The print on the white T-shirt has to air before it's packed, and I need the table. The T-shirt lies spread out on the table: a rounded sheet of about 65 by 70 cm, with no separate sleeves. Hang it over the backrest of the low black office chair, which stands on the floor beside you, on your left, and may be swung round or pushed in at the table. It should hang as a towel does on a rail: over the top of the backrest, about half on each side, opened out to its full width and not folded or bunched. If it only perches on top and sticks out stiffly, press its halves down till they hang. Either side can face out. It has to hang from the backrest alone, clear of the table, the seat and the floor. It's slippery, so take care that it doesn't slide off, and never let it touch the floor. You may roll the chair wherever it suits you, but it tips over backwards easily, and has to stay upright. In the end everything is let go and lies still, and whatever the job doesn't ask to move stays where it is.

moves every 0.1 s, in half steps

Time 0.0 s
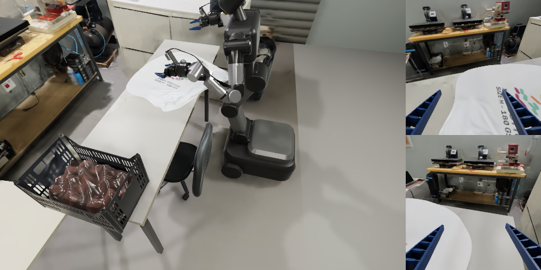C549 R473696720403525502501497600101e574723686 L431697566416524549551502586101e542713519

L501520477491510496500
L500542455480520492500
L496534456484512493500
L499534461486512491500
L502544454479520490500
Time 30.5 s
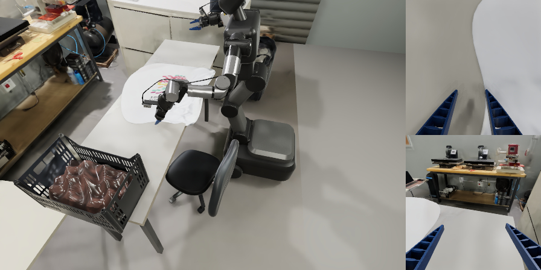C549 R473696720403525502501497600101e574723686 L426744497451587504505498600046e523683500

L489498505497504497500
L487498505498502499500
L487498505496504499500
L490500502
L494498499
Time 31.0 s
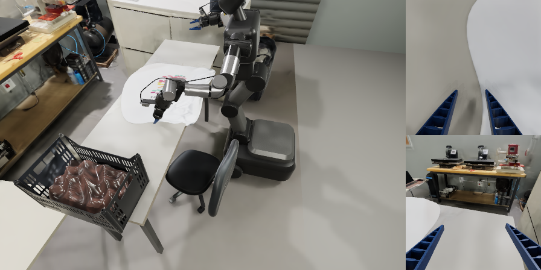C549 R473696720403525502501497600101e574723686 L424744499452588504508500600046e519683501

L497496497
L499498496
L499498496
L499496496
L499496496
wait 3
L500504500
L500510502
L499514504
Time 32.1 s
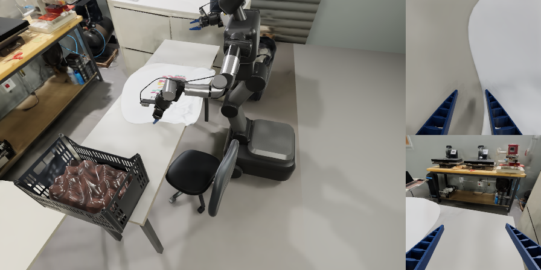C549 R473696720403525502501497600101e574723686 L423744498452588503508501600046e519683502

L501518506
L501516504501500498500
L501516504
L499516504
L500516502
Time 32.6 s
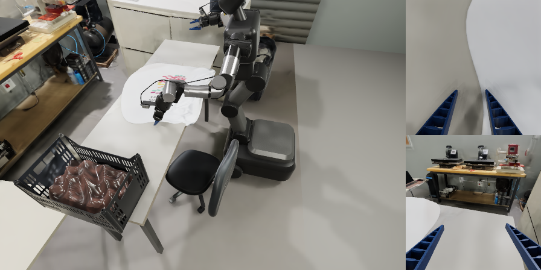C549 R473696720403525502501497600101e574723686 L423748499453588503508501600046e519684502

L500514502
L500516502
L500518502
L500500500
L500500500500500500500
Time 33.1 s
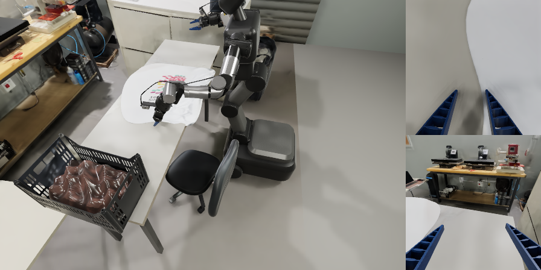C549 R473696720403525502501497600101e574723686 L423749499452588503508501600046e519685503

hold
hold
hold
L500504502500500500460
L500502502500500500460
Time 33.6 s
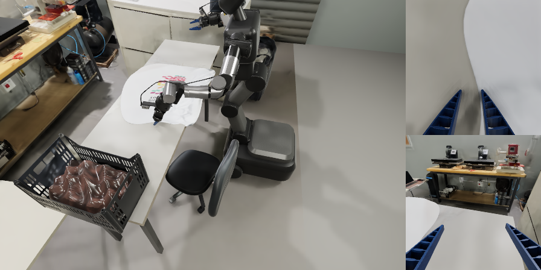C549 R473696720403525502501497600101e574723686 L423749499452588503508501600022e519685503

L502502500500500500468
L502502501500500500488
L500502502500500500491
L500500500500500500491
L500500500500500500491
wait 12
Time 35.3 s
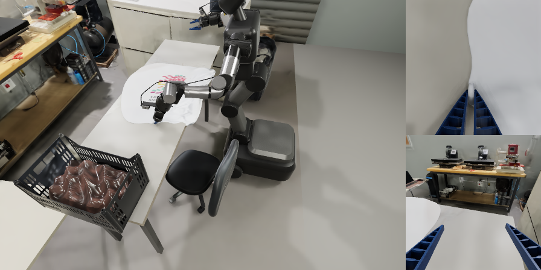C549 R473696720403525502501497600101e574723686 L423749499452588503508501600010e520685502

L522494480500492500491
L544490461500484502491
L547488454499484502491
L547486454499482502491
L548484450499480502491
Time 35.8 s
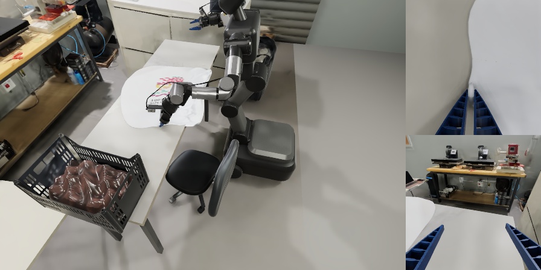C549 R473696720403525502501497600101e574723686 L433748490451587497494500600009e530684498

L544486453499484502491
L545486457500484502491
L552486457500482500491
L548488460500482500491
L551490461499482502491
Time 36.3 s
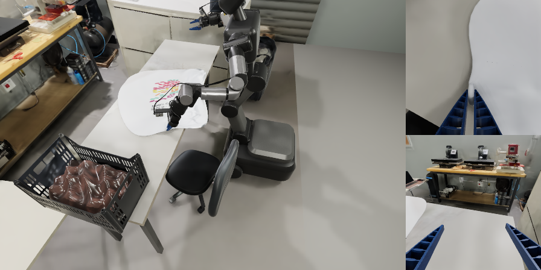C549 R473696720403525502501497600101e574723686 L446745480452587489478500598009e542683496

L556488460499482502491
L553490465500484500491
L554490467500482500491
L560490465500480500491
L554492469498484500491
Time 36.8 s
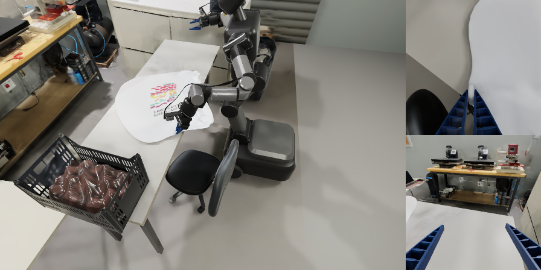C549 R473696720403525502501497600101e574723686 L460743471454587482462499593009e555683496

L554490469498484500491
L563490469500482498491
L557492470500482498491
L558492474500484500491
L563490473500482500491e549482509
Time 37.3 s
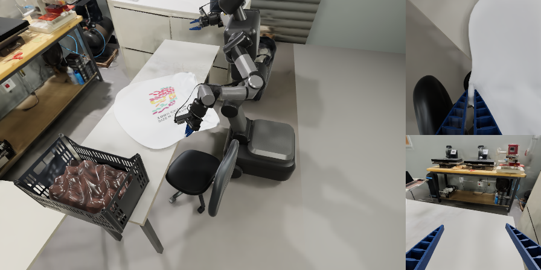C549 R473696720403525502501497600101e574723686 L476742464458587475448499586009e565683499

L558492474500482500491e545478506
L559492478498484499491
L565492479500484498491
L562492477500484498491
L563492481502484500491
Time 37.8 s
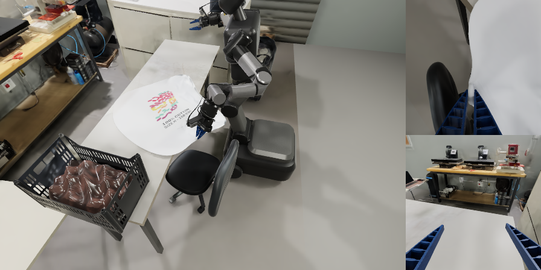C549 R473696720403525502501497600101e574723686 L492741459464588470436500577009e576679502

L568490484501482498491
L572490483501482498491e545472516
L544492488500490500491e531472509
L549494489500488498491
L559492490501486498491
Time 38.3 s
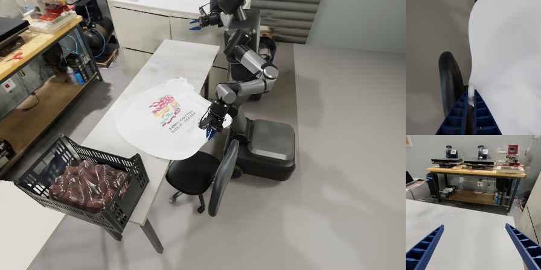C549 R473696720403525502501497600101e574723686 L507740456469589467426500567009e586675506

L573492489501484498491
L548494493500490498491
L547494491501490498491e524478513
L559492490501486498491e529472518
L574492485501484496491
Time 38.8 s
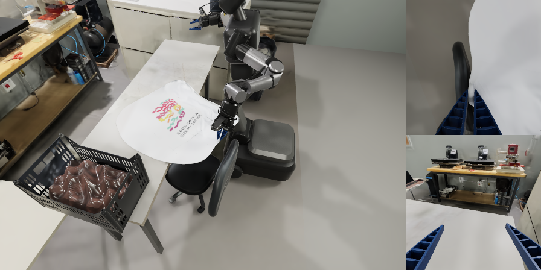C549 R473696720403525502501497600101e574723686 L523739454476591465419501558009e593671511

L547494491500490498491
L547494489500490498491
L561492488500490498491
L572492483500488498491
L548494487500490498491
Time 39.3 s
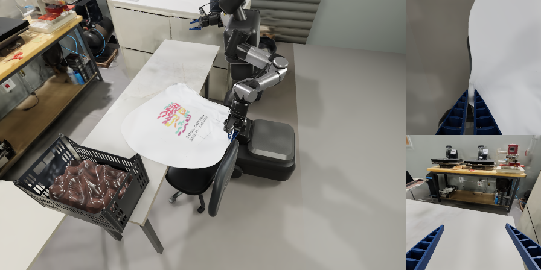C549 R473696720403525502501497600101e574723686 L537738452481591464414502550009e599669517

L546494487500492498491
L560494486500492498491
L574494481499488496491e520480522
L544494488500492498491e511482512
L546496487499496496491
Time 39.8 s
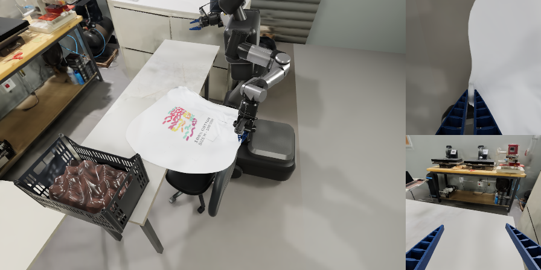C549 R473696720403525502501497600101e574723686 L551737449486592463411504545009e603666521

L560496484497494497491
L573494479497492497491
L542494486
L541494484498496499491
L555496481497496497491
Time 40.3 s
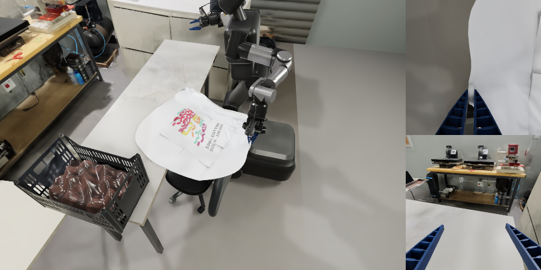C549 R473696720403525502501497600101e574723686 L565737445490592461409508541009e605665525

L573494477497492497491
L541494484
L541494484498496499491
L555496479497498497491
L570494475497496495491
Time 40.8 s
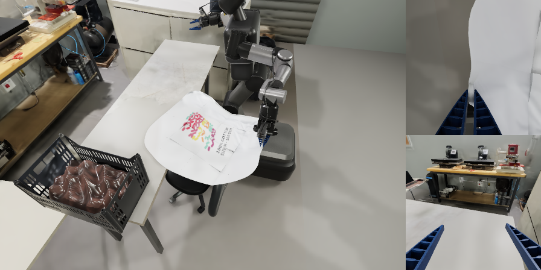C549 R473696720403525502501497600101e574723686 L580737440494591460408511538009e606665527

L541494484
L541494484496496499491
L557494480495496497491
L571496477497494497491
L540494485
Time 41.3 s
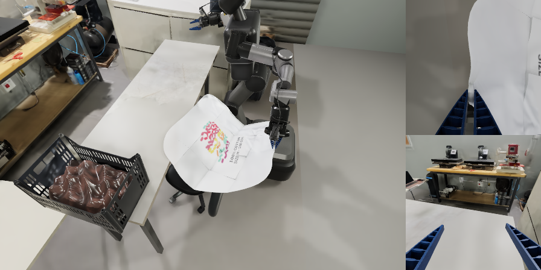C549 R473696720403525502501497600101e574723686 L594737437499591458407515535009e607665527

L537500483497496497491
L551508480495498495491
L567512478495496495491
L540508488
L531524493497496497491
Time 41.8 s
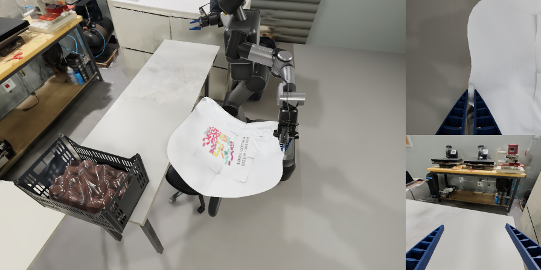C549 R473696720403525502501497600101e574723686 L606739433503589455407519532009e606667527

L537542491497498495491
L544548496497496495491
L534552498497496495491
L529562499497498495491
L523562501497498495491
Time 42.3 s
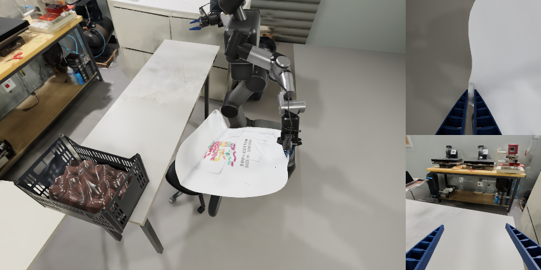C549 R473696720403525502501497600101e574723686 L615753432509587452408525529009e604674526

L521562503497498495491
L521564503496500493491
L518562506496498493491
L515560505496498493491
L511566504496500493491
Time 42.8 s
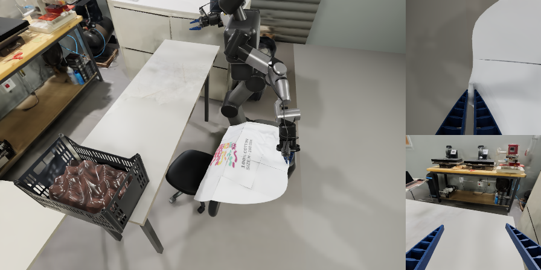C549 R473696720403525502501497600101e574723686 L620769433515585449409532527009e601683526

L510556506497500495491
L506556507496500493491
L505554505496500491491
L502554508499500494491
L501532504
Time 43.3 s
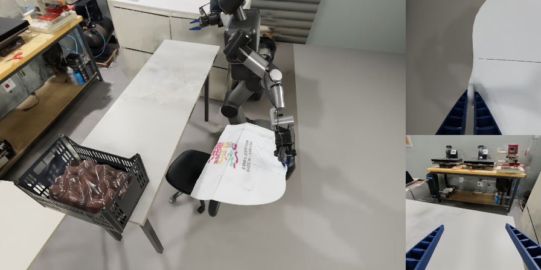C549 R473696720403525502501497600101e574723686 L621783435520583447411538526009e596691526

L500524502497500497491
L498522499497502495491
L497524503
L500518502499500496491
L500514498
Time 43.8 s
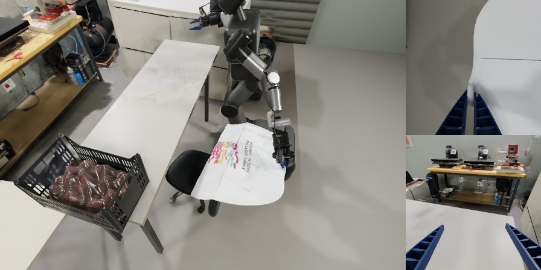C549 R473696720403525502501497600101e574723686 L621788435522581446413541526009e593695525

L498512499
L500510498
L500510498498500499491
L500510498
L498508499e496496493
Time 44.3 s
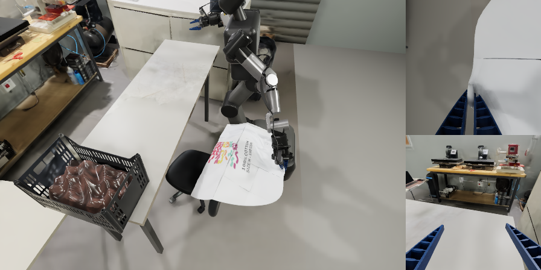C549 R473696720403525502501497600101e574723686 L621792436523580445413542525009e591697525

L500502500
L503496497
L503494495
L501496496
L501496496
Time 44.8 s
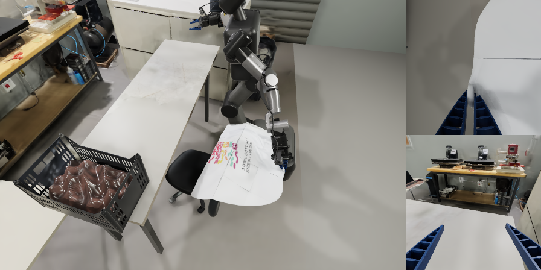C549 R473696720403525502501497600101e574723686 L621792436523580445413542525009e591696524

L501496498
hold
hold
hold
hold
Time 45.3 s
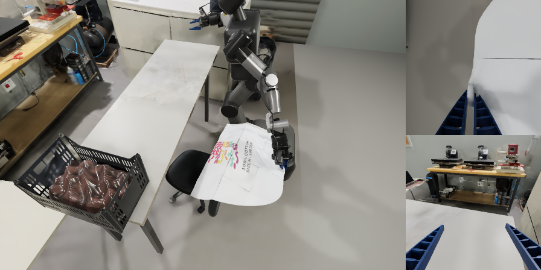C549 R473696720403525502501497600101e574723686 L621792435523580445413542525009e591696524

hold
hold
hold
hold
hold
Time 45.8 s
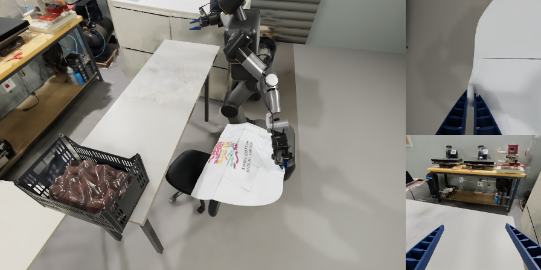C549 R473696720403525502501497600101e574723686 L621792435523580445413542525009e591696524

L485510508500500498491
L471520515501500498491
L460528522
L459528520502500500491
L465530518
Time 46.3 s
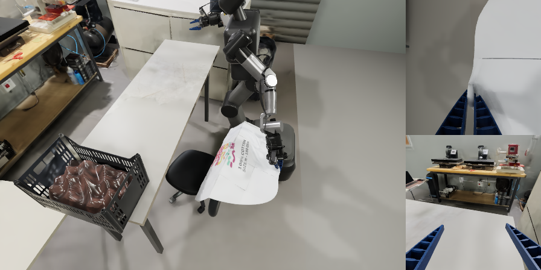C549 R473696720403525502501497600101e574723686 L614796439525580445414544525009e591699527

L470530513
L478526511
L488516509
L490514509
L490514509
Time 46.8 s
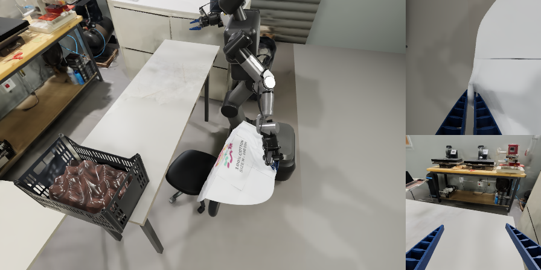C549 R473696720403525502501497600101e574723686 L610800440525580445414544525009e589702528

L487516507e494500493
L491516506e494498491
L493512506
L493514506
L489514507
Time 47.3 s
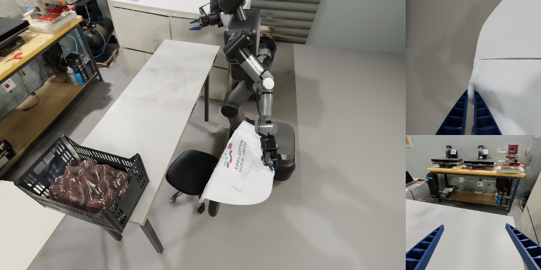C549 R473696720403525502501497600101e574723686 L609803441525580445414544525009e588703527

L493510506
L495506503
L497506503
L497504503
L497504503
